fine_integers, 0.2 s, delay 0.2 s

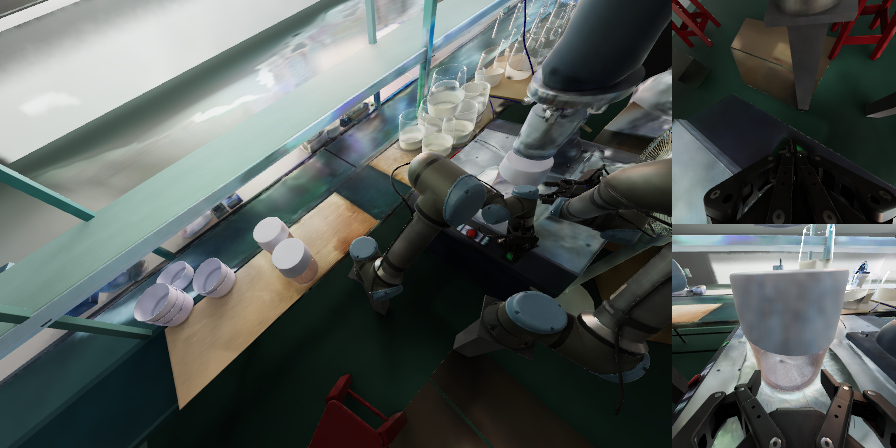R 592 -282 108, 38 82 -43, 91 -42 0, 88. L 304 -270 -22, -36 -23 -91, -17 97 -18, 0. Camera -327 -4 966, 41 47 -79, 48 -84 -25
59201,-28167,10819,-19011,-12187,-12038,8760,30378,-26989,-2186,1842,-27358,2891,3

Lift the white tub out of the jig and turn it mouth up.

59204,-28167,10820,-19028,-12176,-12039,8760,30965,-21969,5490,4349,-26372,3506,4003
